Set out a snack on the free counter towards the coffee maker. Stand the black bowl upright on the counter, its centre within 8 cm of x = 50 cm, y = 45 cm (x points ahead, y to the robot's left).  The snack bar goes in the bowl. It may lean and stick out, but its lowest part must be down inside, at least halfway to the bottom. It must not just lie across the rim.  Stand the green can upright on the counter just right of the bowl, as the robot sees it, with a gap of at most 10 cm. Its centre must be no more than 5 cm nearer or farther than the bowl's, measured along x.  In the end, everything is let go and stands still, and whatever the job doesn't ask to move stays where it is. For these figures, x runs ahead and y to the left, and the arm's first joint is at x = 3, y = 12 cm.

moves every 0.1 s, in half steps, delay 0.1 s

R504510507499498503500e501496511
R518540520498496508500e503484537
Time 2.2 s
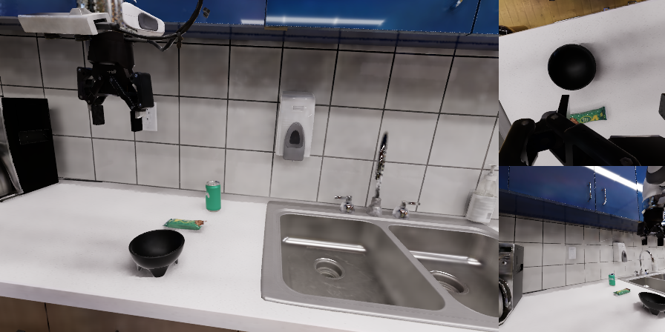C512 R437518371498600508406496532087e408447250

R539584540498494517500e508468578
R568634555498492524500e517456624
R601678555498494529500e531452664
R626708543500498528500e551458690
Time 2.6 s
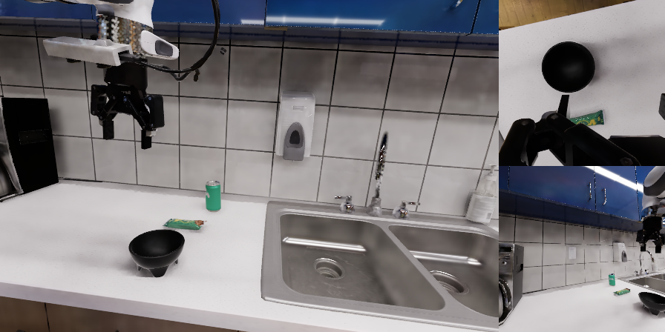C512 R441529375490599508405489530087e409444258

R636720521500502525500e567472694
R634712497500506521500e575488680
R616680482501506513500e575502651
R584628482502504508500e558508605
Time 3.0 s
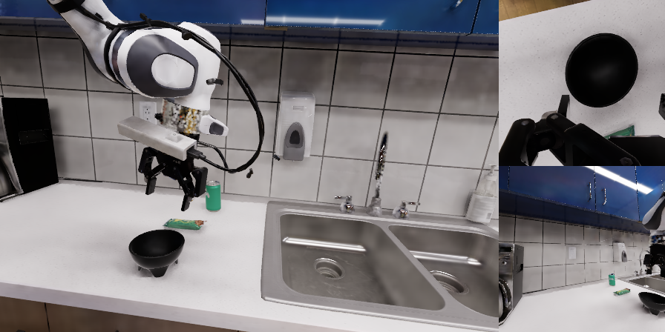C512 R459561377478597508408477532087e417439282

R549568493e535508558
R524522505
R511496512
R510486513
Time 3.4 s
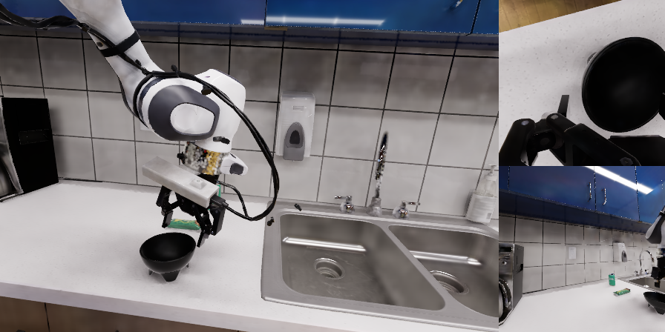C512 R466574373475597507410474534087e423440294

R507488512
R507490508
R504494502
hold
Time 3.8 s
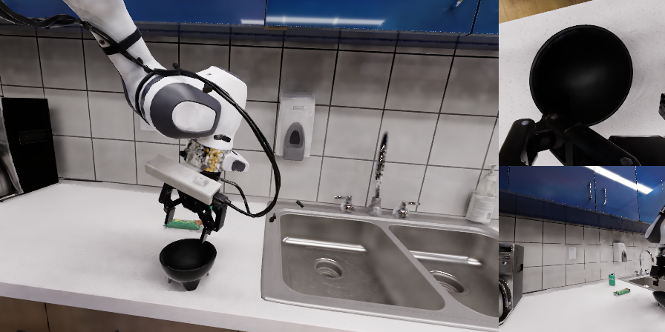C512 R467573375475597508409474533087e423440294

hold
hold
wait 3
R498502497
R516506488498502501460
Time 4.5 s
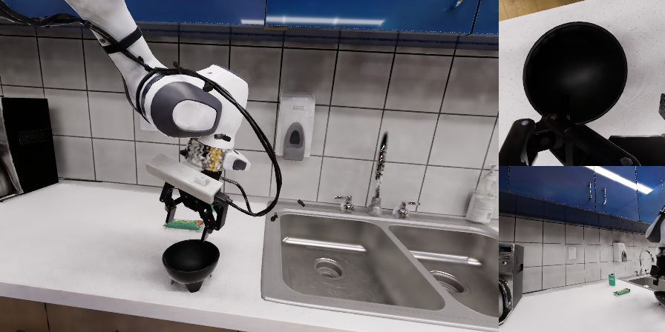C512 R468573375476597509409474533087e423440294

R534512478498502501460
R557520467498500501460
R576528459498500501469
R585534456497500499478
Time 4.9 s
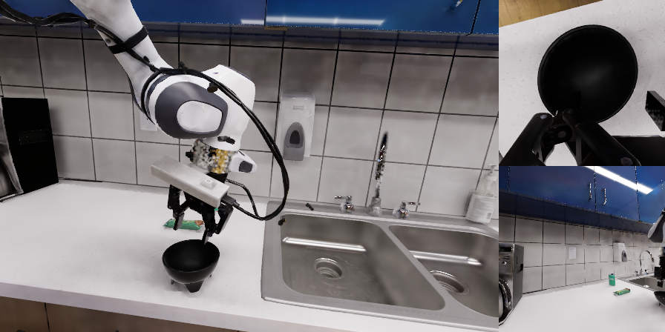C512 R472573372476596510410474533062e424440294

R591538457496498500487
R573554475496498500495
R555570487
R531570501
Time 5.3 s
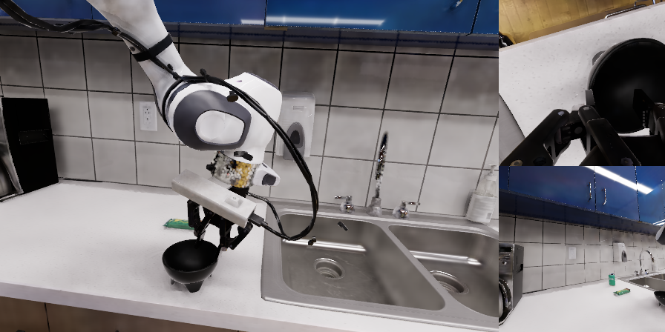C512 R483577365476596511410473534044e428441296

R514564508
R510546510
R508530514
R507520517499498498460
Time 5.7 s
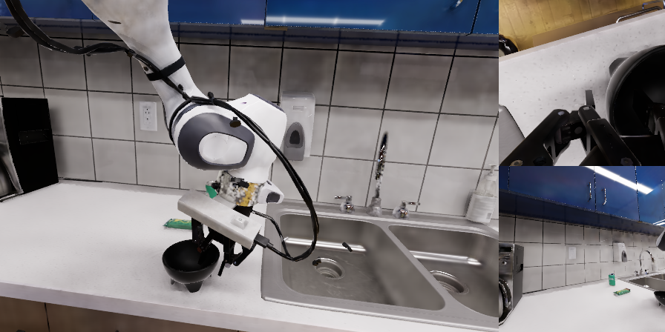C512 R484585364475596509410473534044e431443301

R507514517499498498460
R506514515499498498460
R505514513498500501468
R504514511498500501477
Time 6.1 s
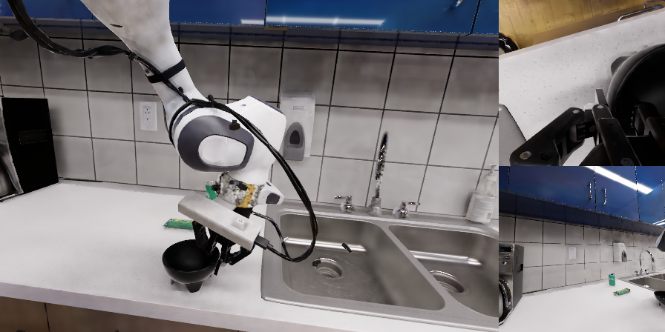C512 R484585364476597510409474533018e432443302

R506514510497500499486
R506514510497498499492
R505516509497498499493
R506506506497498499493
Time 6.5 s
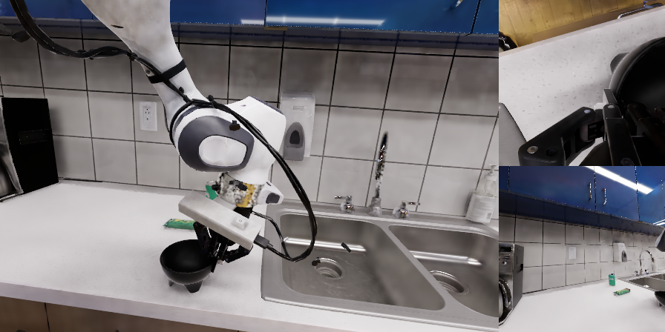C512 R485585365476596510409474533007e432443302

R505496504
R503472501
R501448497
R498428497
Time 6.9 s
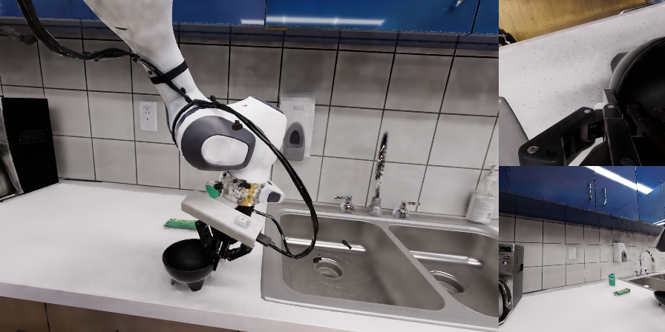C512 R486585366476597510409474533007e432443303

R494412494
R490422490
R489440485
R489458481498506504493
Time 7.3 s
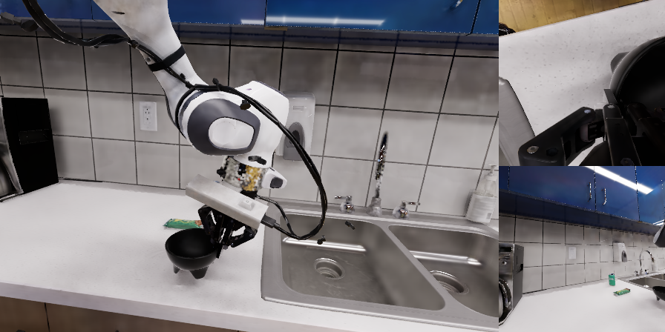C512 R486578368477597509408475531007e431442300

R490472478497506502493
R490476478495504503493
R490476478497504502493
R490478483
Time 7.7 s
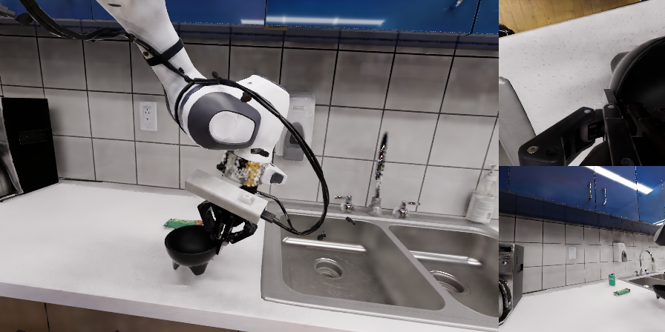C512 R486576368476597509409475532007e430442299

R493482488
R492490491
R494498494
R498502497
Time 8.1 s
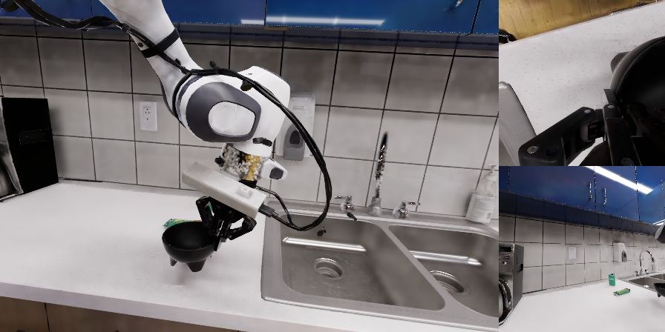C512 R485573366476597509409474533007e428441296

R500504500
R503504501
R504504502
R504504502
R504504502
R504504502
R504504502
R504504502
R504504502
R489504525499496498493e503502514
R445506585498486497493e500506537
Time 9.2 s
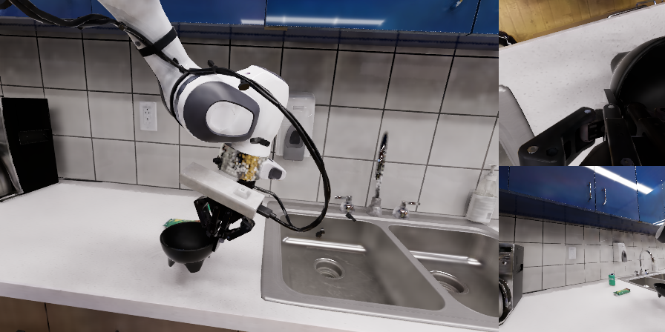C512 R485573366476597509409474533007e427441296

R367510663497472495493e492512567
R267516737496460493493e476518599
R301516696497468495493e481518587
R220524703498462497493e463524601
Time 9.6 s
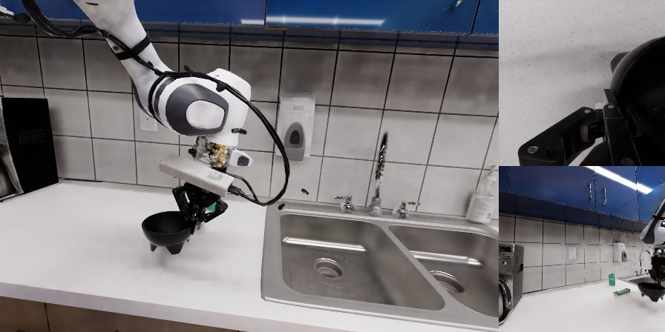C512 R465573386477597504405477520007e425442301

R307520633499476498493e475520574
R217522634503468501493e453526582
R298516590501480502493e465520559
R202518583503472505493e443526565
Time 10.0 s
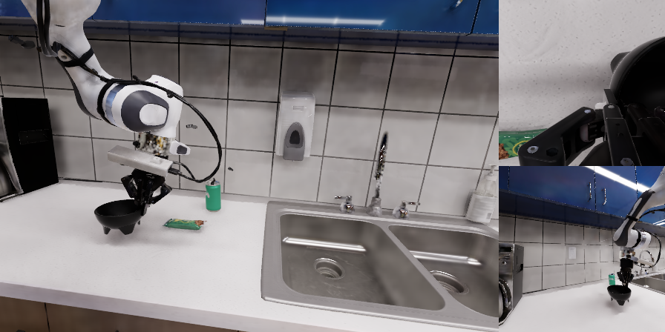C512 R426576407479598499402479503007e419444312

R281514556503480505493e457520550
R214516536502476508493e440524553
R300512520501484506493e457520538
R276512503500482509493e450522538
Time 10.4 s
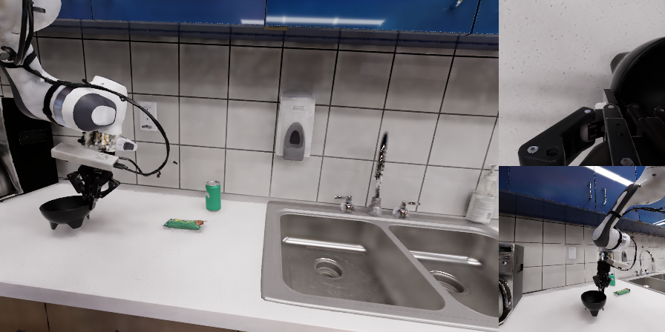C512 R388578414478598497403478489007e412447318

R315510495499486507493e458520531
R373508499499492507493e470516524
R430506506
R475504512
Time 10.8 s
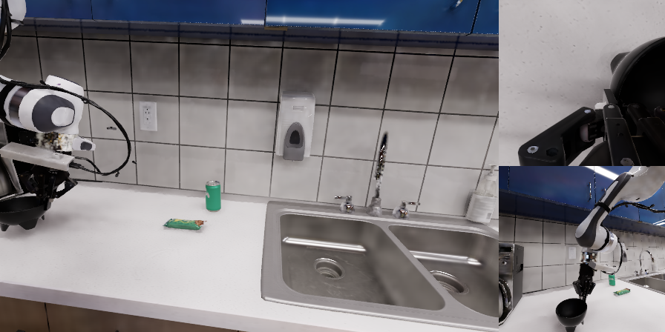C512 R362579411477597494405476480007e406449321

R493502516500504504493
R494500513
R492500509
R493502504
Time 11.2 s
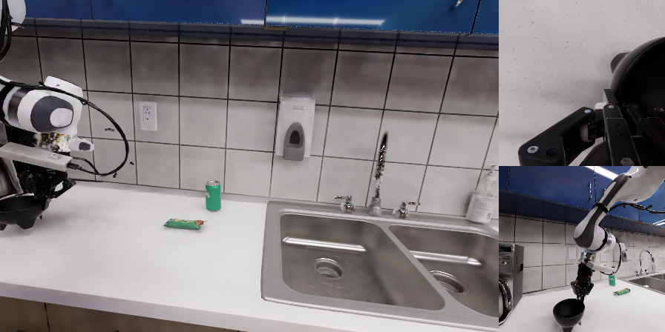C512 R361579413475597495405475482007e405449322

R494502501
R496502500
hold
hold
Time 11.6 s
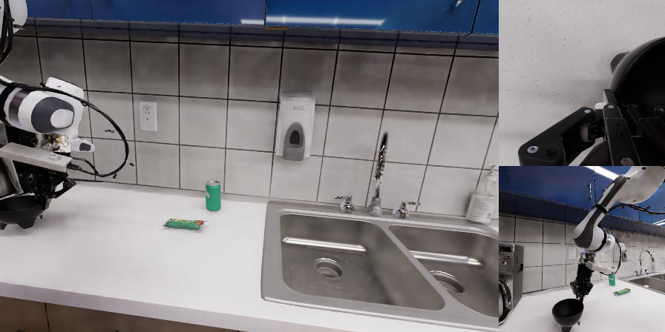C512 R360579413475597495405474482007e405450323

hold
hold
hold
hold
hold
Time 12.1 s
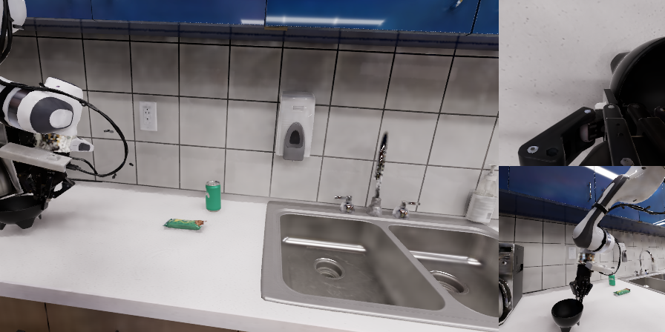C512 R360579413475597495405474482007e405450323

hold
R502516499
R502532499
R503540498
R502542496
R502534496
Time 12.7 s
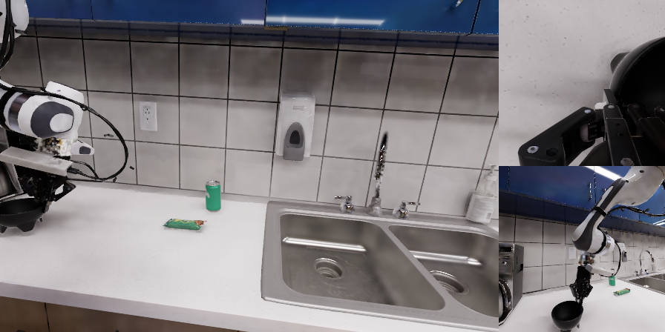C512 R360583414474597495405474481007e405451325

R501524495
R500512496
R500508496
R500508496500500500527
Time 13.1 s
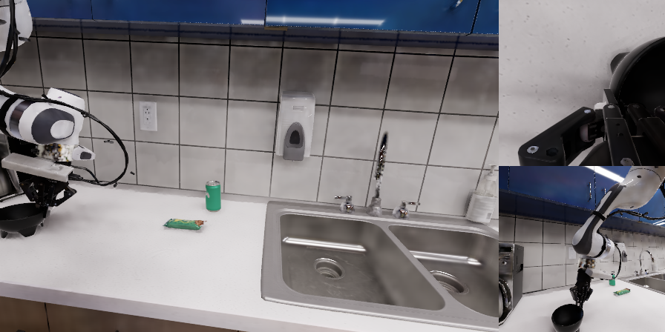C512 R360585414474597495405474481007e405452327

R501508495500500500527
R501506495500500500526
R501504495499500498518
R506488494499500498510
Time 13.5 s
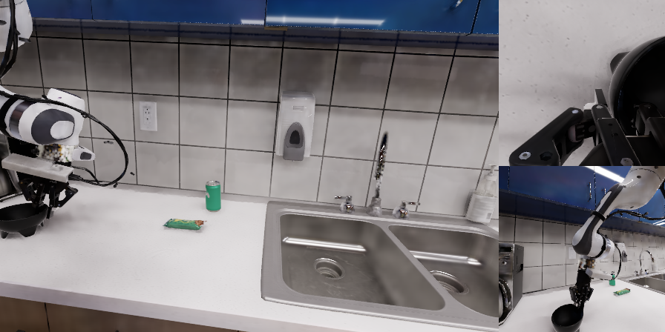C512 R360586414474596495405474481028e405452327

R510472497
R518444499499500498540
R525416500499500498540
R532386496497500499540
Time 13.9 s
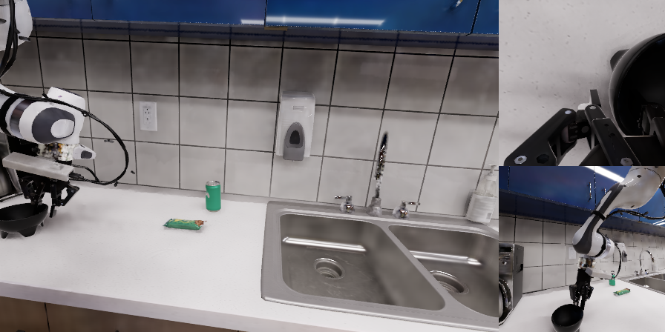C512 R360584415474596496405474481038e405451325

R539368492497500499540
R534396487496500498536
R528432484496500498528
R520468482495500496519
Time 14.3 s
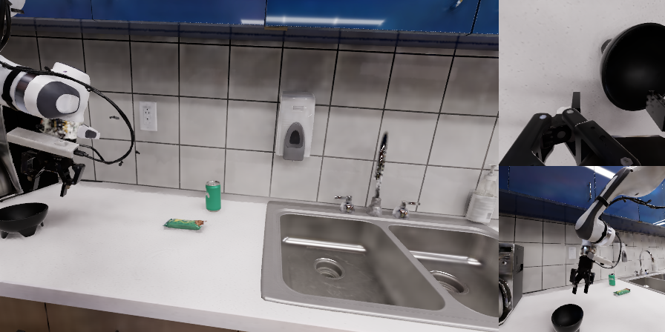C512 R363569416473596497406473481071e407447318

R515490482495500496511
R515498482493500495500
R515498482494500494500
R514496488495500496500
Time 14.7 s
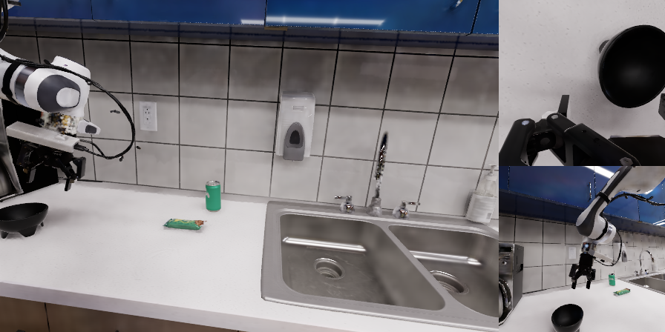C512 R364567415473596496406473481086e407446317

R509494492
R506492494
R500492496
R498494497
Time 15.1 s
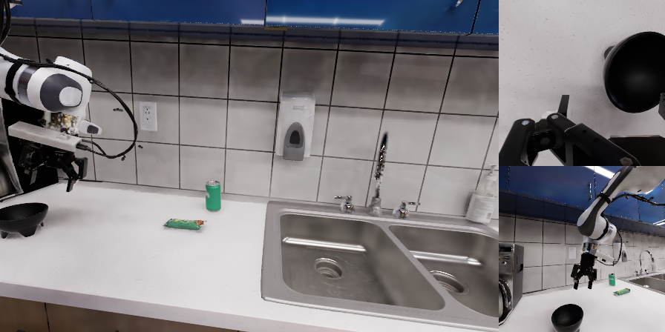C512 R366567414475597494405474481086e407446316

R496498498
hold
hold
hold
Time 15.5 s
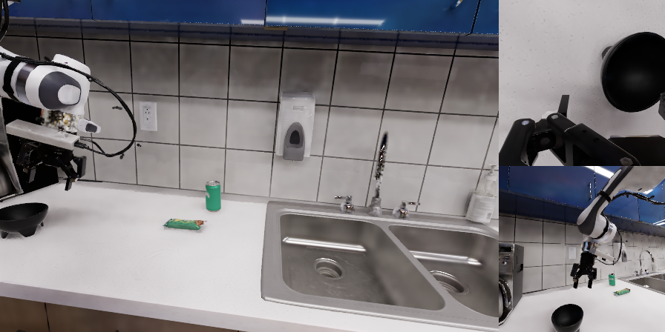C512 R365566414475597494405474482086e407446316

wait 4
R521498525504504500500e503504510
R580494583510514497500e514514533
R674490661517528493500e533530566
R658492647515524494500e530530566
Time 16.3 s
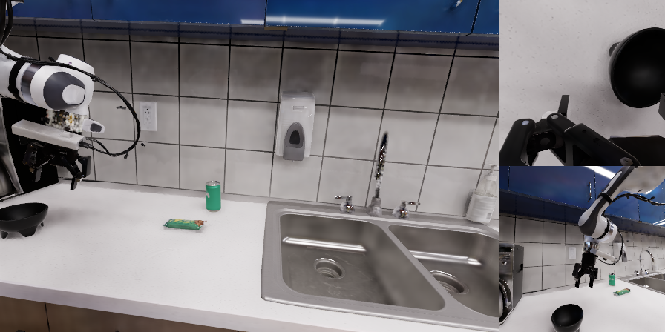C512 R371565418476597497404476484086e409446317

R739500689516534488500e548550597
R667514640511522491500e534546584
R754516666516530484500e553564601
R682518626512522489500e539554581
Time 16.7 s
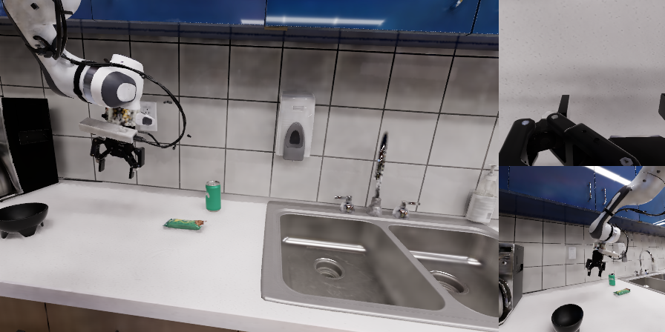C512 R404562439482598509402482499086e415449323

R773514636514530480500e561568592
R695516600510520485500e544556574
R762512597512526477500e560568576
R773514579511526475500e564572572
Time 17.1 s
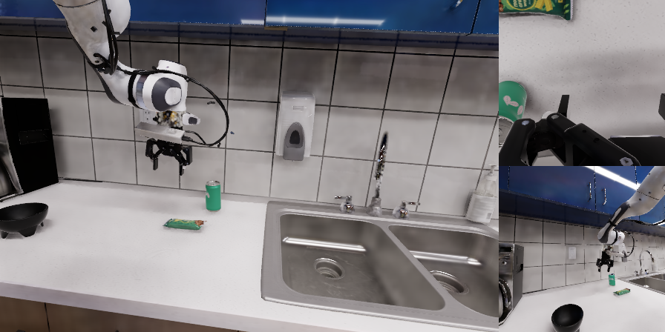C512 R440562452492598517401490513086e423455332

R707512564509518479500e550560559
R655516550507514484500e539554549
R573516543504504491500e520540539
R527514540503500494500
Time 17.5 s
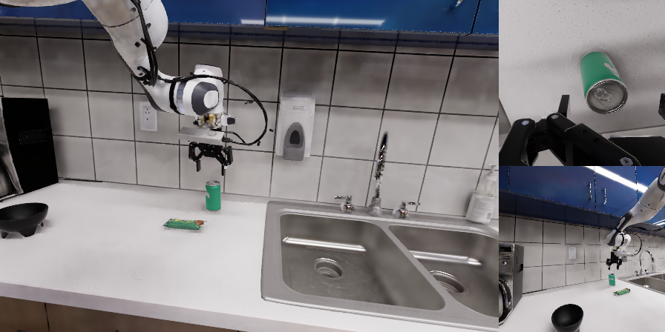C512 R473561457503598520403498525086e431461337

R504512535501498495500
R501512530
R500512525
R499512523
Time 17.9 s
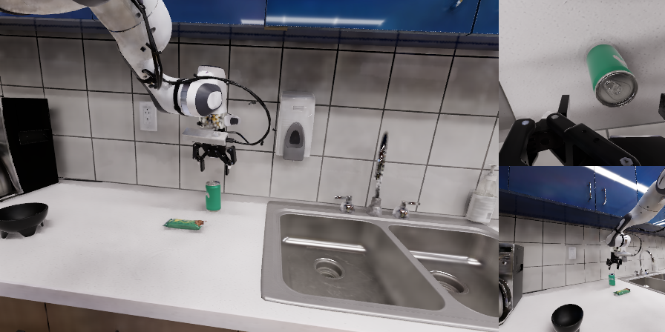C512 R474561459504598521403499525086e432463338

R502512520
R503510514
R505506509
R504502502
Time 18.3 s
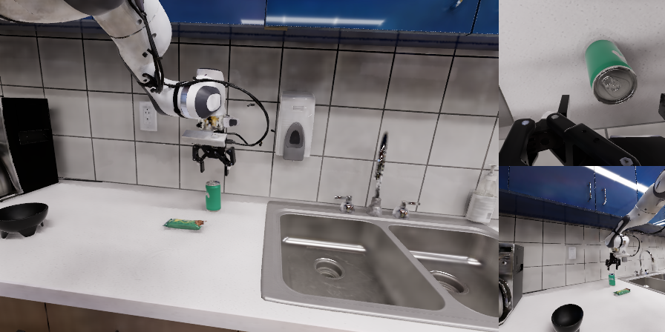C512 R474563461505598521403500524086e431464340

hold
R501496497
R499496498
R498496497
